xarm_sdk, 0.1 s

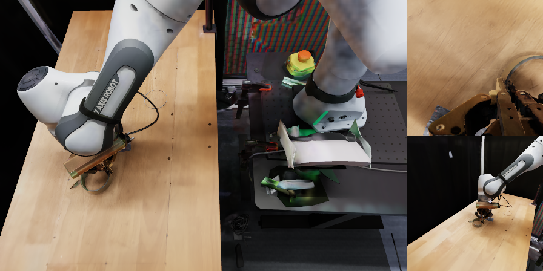R 619 248 26, -14 18 -97, 76 66 1, 4. Camera 322 485 745, 3 -45 -89, -100 -6 -1
arm.set_servo_cartesian([619.3, 248.4, 26.5, 179.1, -13.0, 131.2])
arm.set_gripper_position(44)

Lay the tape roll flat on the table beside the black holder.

arm.set_servo_cartesian([626.3, 241.4, 24.6, 180.1, -12.6, 129.5])
arm.set_gripper_position(0)
